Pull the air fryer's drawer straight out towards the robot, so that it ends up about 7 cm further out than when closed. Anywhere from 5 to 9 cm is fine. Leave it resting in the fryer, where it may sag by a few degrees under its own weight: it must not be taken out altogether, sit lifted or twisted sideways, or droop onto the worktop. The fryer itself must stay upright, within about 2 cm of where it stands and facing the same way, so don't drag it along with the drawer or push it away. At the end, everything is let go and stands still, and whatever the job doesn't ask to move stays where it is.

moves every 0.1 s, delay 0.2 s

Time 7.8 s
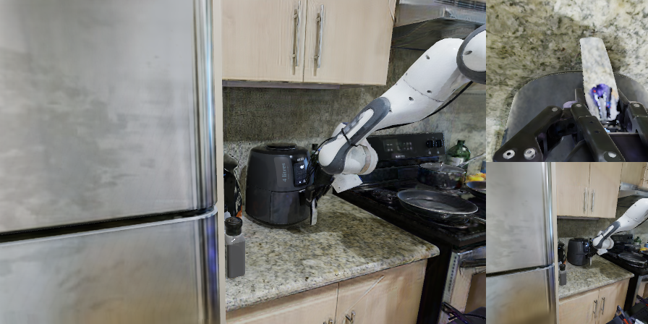C512 R568594485476591533419500441032e628476376

R521499471
R520499472
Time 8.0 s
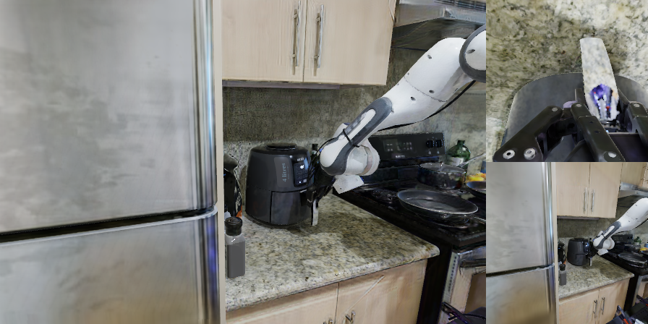C512 R570595482476591533419501441032e629475374

R519498474
R518498476
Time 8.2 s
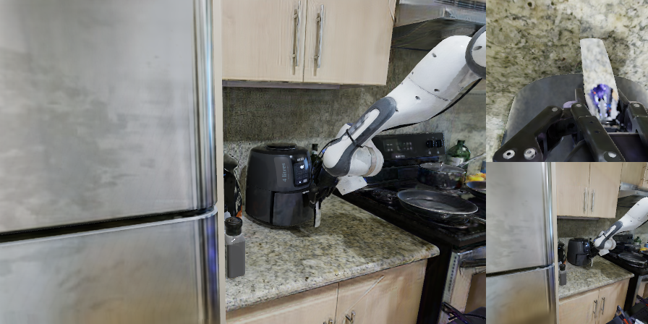C512 R572595480477591533419501441032e629475373

R516497479
R515496481
